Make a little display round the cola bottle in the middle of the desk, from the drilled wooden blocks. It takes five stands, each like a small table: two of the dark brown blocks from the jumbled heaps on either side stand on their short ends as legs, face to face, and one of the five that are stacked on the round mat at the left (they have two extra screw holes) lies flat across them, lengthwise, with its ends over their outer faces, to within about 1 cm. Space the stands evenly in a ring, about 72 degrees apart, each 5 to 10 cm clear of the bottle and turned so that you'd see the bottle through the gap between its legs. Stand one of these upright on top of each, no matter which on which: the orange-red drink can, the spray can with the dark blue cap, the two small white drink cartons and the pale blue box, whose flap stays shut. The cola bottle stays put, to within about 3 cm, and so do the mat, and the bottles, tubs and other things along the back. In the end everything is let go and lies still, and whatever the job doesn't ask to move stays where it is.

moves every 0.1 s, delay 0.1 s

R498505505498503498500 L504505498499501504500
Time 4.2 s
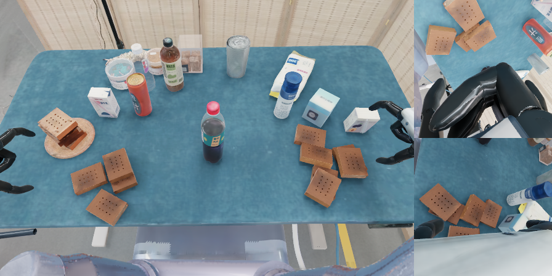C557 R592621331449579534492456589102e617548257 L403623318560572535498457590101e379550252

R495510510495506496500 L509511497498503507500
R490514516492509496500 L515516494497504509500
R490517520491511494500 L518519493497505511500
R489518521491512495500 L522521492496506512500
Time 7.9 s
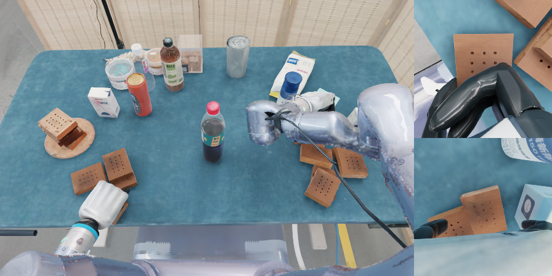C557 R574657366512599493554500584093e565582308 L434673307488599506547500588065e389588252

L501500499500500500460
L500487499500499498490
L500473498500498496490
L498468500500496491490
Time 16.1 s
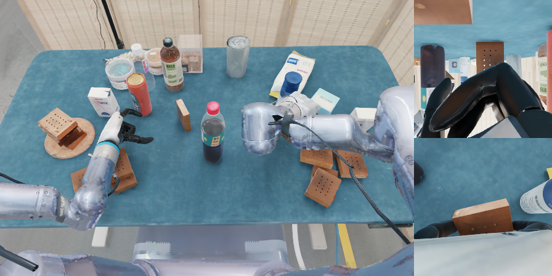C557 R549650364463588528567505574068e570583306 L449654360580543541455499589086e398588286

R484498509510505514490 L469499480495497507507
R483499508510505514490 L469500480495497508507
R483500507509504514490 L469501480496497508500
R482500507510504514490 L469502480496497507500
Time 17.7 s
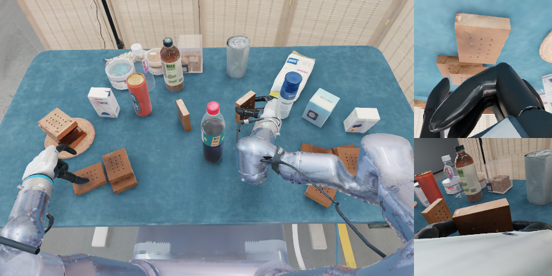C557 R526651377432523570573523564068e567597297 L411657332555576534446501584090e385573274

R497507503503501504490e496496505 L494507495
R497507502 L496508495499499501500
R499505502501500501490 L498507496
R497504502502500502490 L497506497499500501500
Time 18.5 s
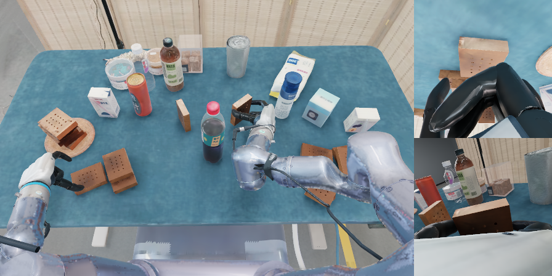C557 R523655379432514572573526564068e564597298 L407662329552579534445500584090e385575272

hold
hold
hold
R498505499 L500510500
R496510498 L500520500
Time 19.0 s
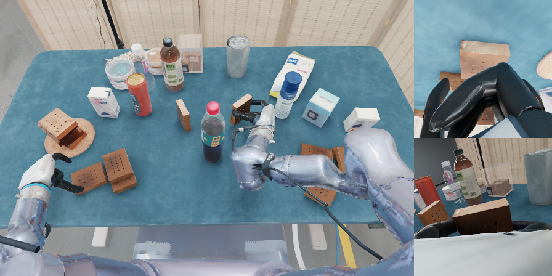C557 R524656379433513573573526563068e563597298 L406664329551579534444500583090e386576272

R496510498 L502521498
R498508499 L503518498
R500506500e495495505 L502514499
R499505500e495494507 L502511499
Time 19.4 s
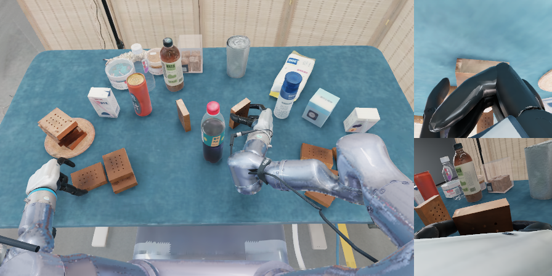C557 R523660378432513573573526563068e561598297 L406670329551579534444500583090e387581272

R500502502500499499532 L502506499500501500460
R502500502500500499532 L501502498500501500460
R502499501500500499522 L501501499500500500460
R502499501500500500505 L500500499500500500460
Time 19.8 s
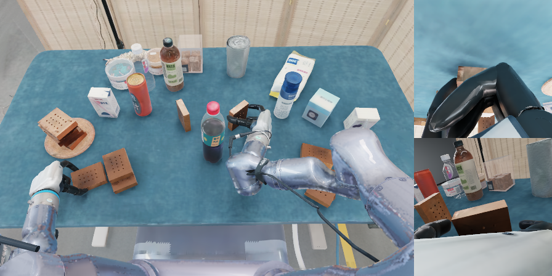C557 R522661378432514572572526564089e559597299 L407672329551579533445500584066e388582272

R502499501 L500500499500500500460
L500500499500500500460
hold
R503489499499499497500 L499487498501502501490
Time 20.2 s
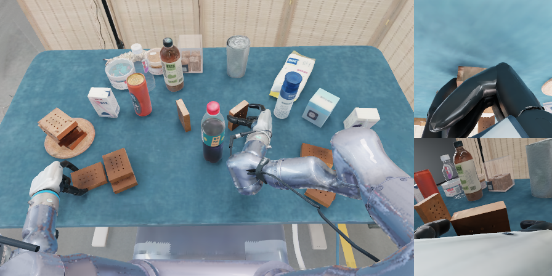C557 R522661378432513572572526564089e560596299 L407672328551579534445500584066e388582271

R504479498497499495500 L497475496503504502490
R511477498493497489500 L493469495508510507490
R514480495489495483500 L493471492512515511490
R517485494488494480500 L501476493513517512490
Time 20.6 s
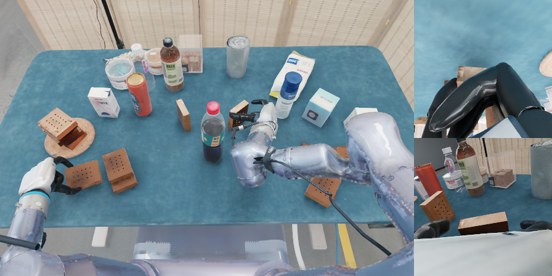C557 R526653376432533565573520566089e564589304 L406662326549580534457488590066e385578268

R515491492487493480500 L508479496514518513490
R515494490487493480500 L520481500514518514490
R514494490487493481500 L528482503513517514490
R514495489487492481500 L536483507513517513490
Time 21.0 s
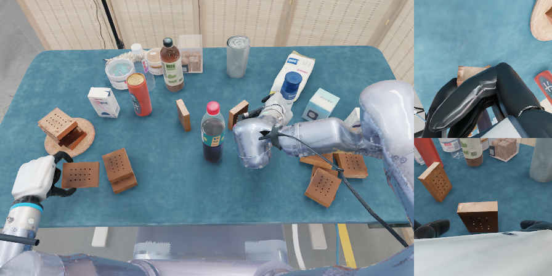C557 R533651372440565548569511571089e565578309 L412654325541583538486465593066e386582266

R515495489487492480500 L538483509514517514490
R515497488486491480500 L541485511514517515490
R516497489486491481500 L541486512513516515490
R518498490487490481500 L540489512513516515490
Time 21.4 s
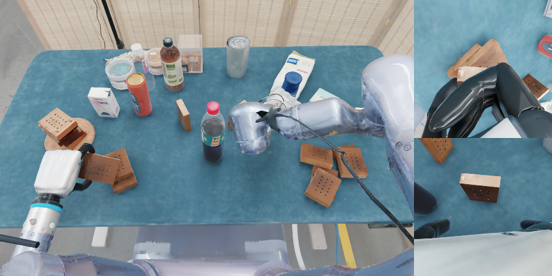C557 R539650368456585527563507578089e563571312 L424649328531584544514450586066e390587268

R518499490487490481500 L537490512513516516490
R519500490487490482487 L535493513512515516490
R519500491487489482487 L534494514512515516490
R520501490487489481495 L533497515512515517490
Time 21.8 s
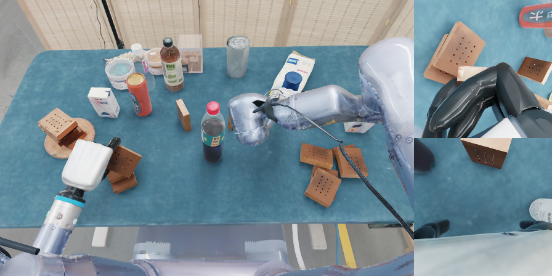C557 R548650362484599501550508586081e560566314 L440646334519582554549444567066e395591276

R520502490487489481500 L531498515511515518490
R521504489487488482500 L529500516511515518490
R520505488487488482500 L528501517511515518490
R520505488486488481500 L526503518511514519490
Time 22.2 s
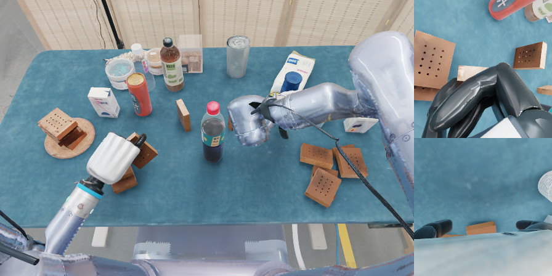C557 R558650358514597481537512592081e557564314 L450646341509576564575453546066e400591284

R520506488487487482500 L525503519511514519490
R521507487487487482500 L524504519511514519490
R521508485487487481500 L524505519511514519490
R518510487489488483500 L521508518510513518490
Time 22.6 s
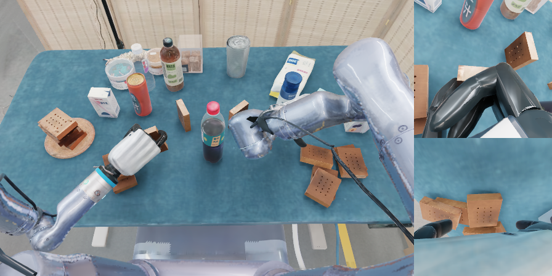C557 R566652353541586470526521594081e555566314 L458648348502569573591469526066e404589291

R517511488490489485500 L519510516509512516490
R512515492493492489500 L513513510506508510490
R509520494495495493500 L509515505503504505490
R504513497497497497500 L506510501501502502490
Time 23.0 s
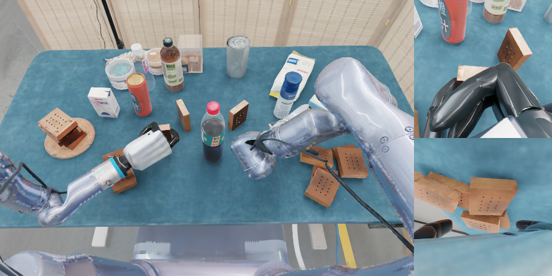C557 R572657349561572467518529594081e552571313 L463653354500561579598485511066e409589296

R501504499 L503503500
hold
hold
hold
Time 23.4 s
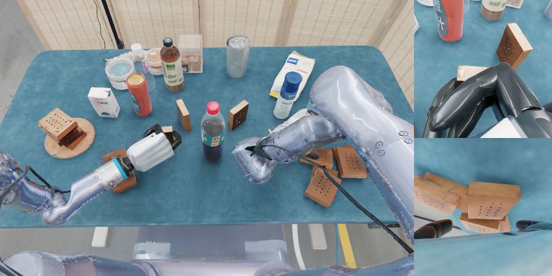C557 R573660349563570467517530594081e551574312 L464655355500560580599487510066e411592295

R499510499 L501504499
R499520499 L502509499
R498523497 L501510498
R499519499 L501508498
R500513499 L500506499
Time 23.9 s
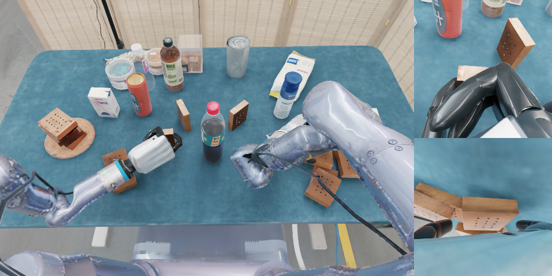C557 R573666349563570467517530594081e550579310 L465658354500560580599486510066e413594294

R500510499 L501505499
R499506500500500499460 L501503500500500500534
R499503499500500499460 L500501500500500500534
R499501499500500500460 L500500500500500500524
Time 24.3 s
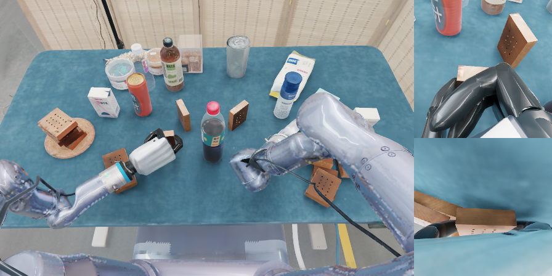C557 R573669349564570467517529594065e549582309 L465659354500560580599486510077e414596293

R499501499499500501460 L500500500500500500506
R499501499499500501460
R499501499
R499501499
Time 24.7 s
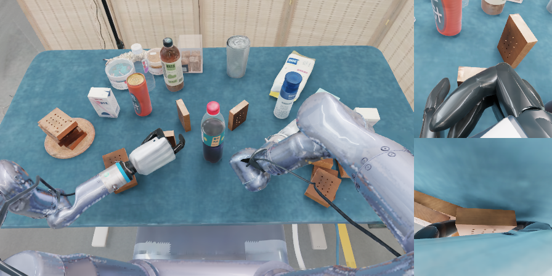C557 R573669349564570467517530594065e550580310 L465659354500560580599486510090e413596293

R498492499499499501490 L500497499
R497482499499499503490 L500493499
R494474503498496508490 L499489501
R491471505497494512490 L498487502499499501500
R485476503495492517490 L497486502498498501500
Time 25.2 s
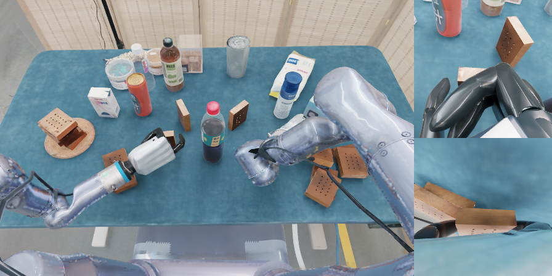C557 R569661348557575466508536593065e557569312 L465656353500561579599487510090e411592295

R481481501493490521490 L496484502498498500500
R480485497492490522490 L494485501496497500500
R480486496493490522490 L492486500494496500500
R479488493494490523490 L489489498493494501500
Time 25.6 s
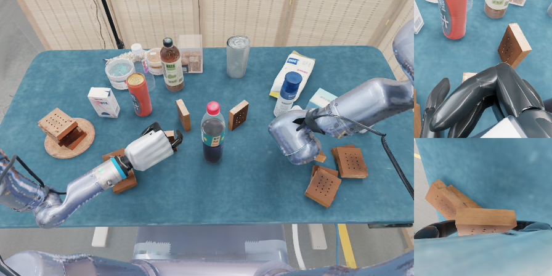C557 R562656347539585464485544588065e572553312 L464651352498565576598487514090e407585298

R480488492494490523490 L487491497491493501500
R480490491494489523490 L484493494489493500500
R480491491495489522490 L481493494488493501500
R480493489496490522490 L478495492487493501494
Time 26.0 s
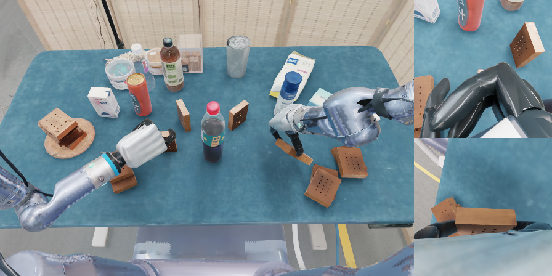C557 R552652342512590459454542578065e592544301 L458648349491577563596490526090e402573300

R481493489497490522490 L476497490487494500494
R482495489497490522490 L473500489487494500500
R481496488497490523490 L472501489486495500500
R480497485497490524490 L470505489486496500500
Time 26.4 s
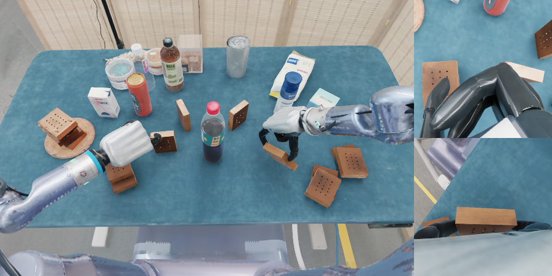C557 R544650338492589455434529569065e603548291 L449647344488588547594494535089e398564299

R479498483498490524490 L468507490487496500500
R478499482498491523490 L472510490489497500500
R477499482498491524490 L475511493492498499500
R480503484499492521490 L481513494494499499500
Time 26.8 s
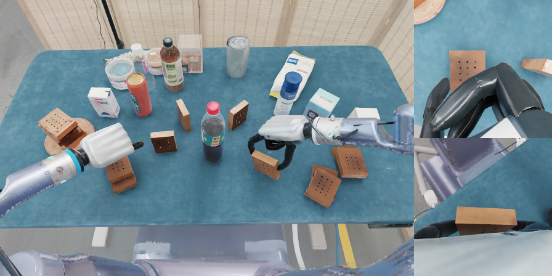C557 R534650331466579448418502557065e608565282 L437651339489596527591499541089e396557298

R483506485499493518490 L485515495496500500500
R489510490499495512490 L493515497
R494514494500497507490 L497514498
R498510497 L500508499
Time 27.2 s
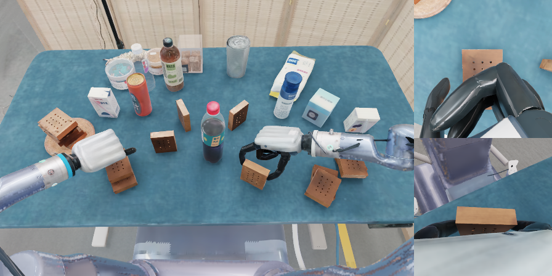C557 R529654327456571445415487551065e606578281 L433657338489596524591501541089e395560297

R498503498 L501503499
L500500500
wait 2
R502506501 L500509501499499500500
R503511502 L500519501
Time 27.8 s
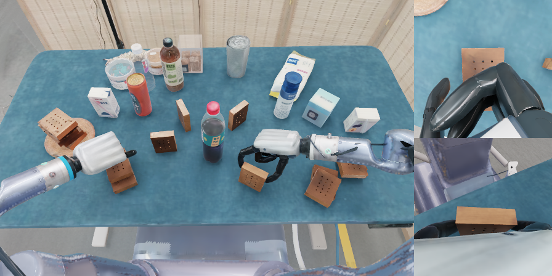C557 R529655326456571445415486550065e604581281 L433658338489596524591500541089e395562297

R502511501 L501521499
R499509500 L501518499
R499507500 L501514500
R500506499 L500511500
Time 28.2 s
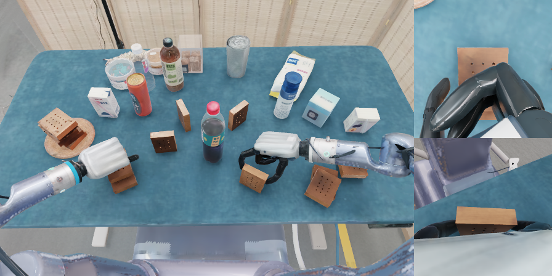C557 R530659327456571445415486551065e602584281 L433666338489597523591501541089e396568296

R500503499499500500523 L500505499500500500460
R499501499499500500523 L500502500500500500460
R499500500500500500518 L501500500500500500460
R500500500500500500505 L501500500500500500460
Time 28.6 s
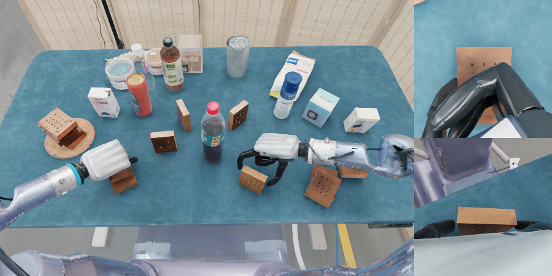C557 R530660327456571445415486551077e602584281 L433668338489597523591501542065e396570296

L501500500500500500460
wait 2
R503490505503500499500 L503490499499499499490
R506480509505500498500 L506480498498498498490
R515485517513501494500 L518476496495494493490
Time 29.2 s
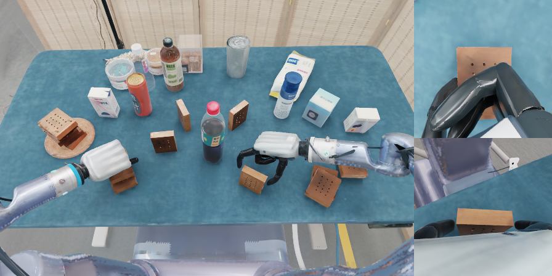C557 R530657328456572446415486550077e603583281 L434666337490597521591500542065e396568296

R522496523519502492500 L530479492491490489490
R526501516520502490500 L538485488488488487490
R527502508521501489500 L538490489488487486490
R527501497521501489500 L538494488487487485490
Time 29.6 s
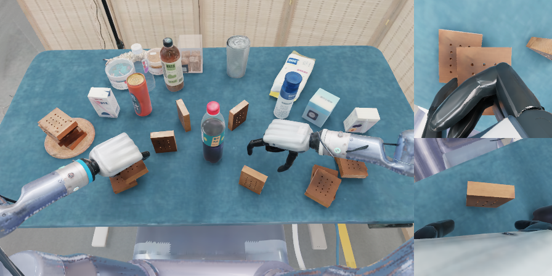C557 R539655335467591473413482546077e608580271 L449658332506600505581492558065e396563298

R528499491521501488500 L539495487487488484490
R527498487520501487500 L538496487486488483490
R526499487520502487500 L536496488486488483490
R524500487520502487500 L533497488486489484490
